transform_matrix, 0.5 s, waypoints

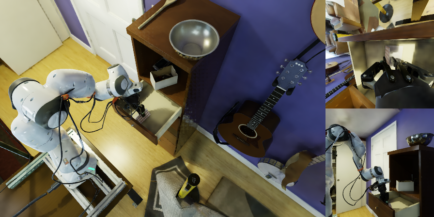R 432 -70 140, -3 -54 -84, -3 84 -54, 25. Camera 116 -532 1284, 33 31 -89, 68 -73 0
matrix: -0.999 -0.029 -0.028 0.432 -0.009 0.843 -0.538 -0.070 0.039 -0.538 -0.842 0.140; gripper: 0.025

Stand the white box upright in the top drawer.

matrix: -0.997 -0.075 -0.004 0.448 -0.062 0.846 -0.530 -0.043 0.043 -0.528 -0.848 0.206; gripper: 0.026
